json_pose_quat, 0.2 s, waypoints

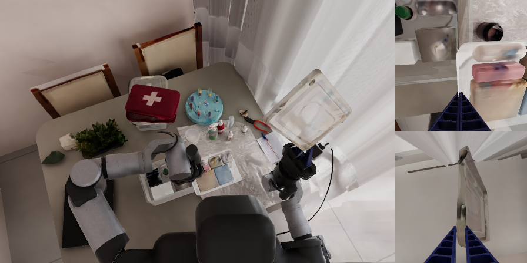R 314 -290 505, 10 -12 99, 87 48 -3, 13. L 318 58 177, 4 -14 -99, 29 -95 14, 2. Camera 18 52 1320, 40 -2 -91, -5 -100 0
{"right": {"position": [0.314, -0.290, 0.505], "rotation": [0.858, 0.026, 0.076, -0.507], "gripper": 0.013}, "left": {"position": [0.318, 0.058, 0.177], "rotation": [0.071, 0.986, 0.150, 0.012], "gripper": 0.002}}

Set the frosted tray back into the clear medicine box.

{"right": {"gripper": 0.000}, "left": {"position": [0.319, 0.062, 0.177], "rotation": [0.075, 0.986, 0.150, 0.011], "gripper": 0.000}}
